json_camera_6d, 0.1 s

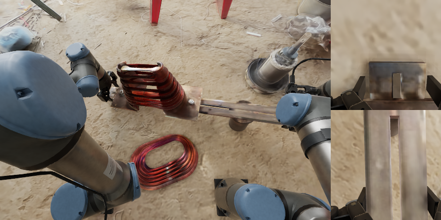R 464 30 633, 1 37 93, 26 -90 35, 73. L -270 -87 859, 14 39 91, 26 -90 35, 82. Camera 773, -1 -37 -93
{"right": {"position": [0.464, 0.030, 0.633], "rotation": [-0.966, -0.238, 0.105, 0.260, -0.900, 0.351], "gripper": 0.073}, "left": {"position": [-0.270, -0.087, 0.859], "rotation": [-0.956, -0.182, 0.230, 0.256, -0.901, 0.351], "gripper": 0.082}}

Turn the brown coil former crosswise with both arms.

{"right": {"position": [0.464, 0.030, 0.632], "rotation": [-0.965, -0.238, 0.105, 0.260, -0.898, 0.354], "gripper": 0.033}, "left": {"position": [-0.271, -0.087, 0.858], "rotation": [-0.956, -0.181, 0.231, 0.256, -0.899, 0.357], "gripper": 0.081}}
